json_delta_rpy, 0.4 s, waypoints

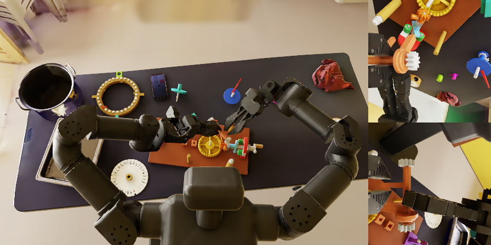R 381 -115 244, -52 62 -58, 81 57 -13, 20. L 378 -62 265, 15 -80 -58, 45 -47 76, 14. Camera -47 52 1351, 39 2 -92, 1 -100 -2

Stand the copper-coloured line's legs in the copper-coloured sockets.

{"right": {"position": {"x": 17.5, "y": -104.9, "z": 4.1}, "rotation": {"roll": -8.8, "pitch": -16.9, "yaw": -13.2}, "grip": 0.56}, "left": {"position": {"x": 6.0, "y": 33.9, "z": -30.2}, "rotation": {"roll": 4.6, "pitch": 1.4, "yaw": 9.7}, "grip": 0.00}}
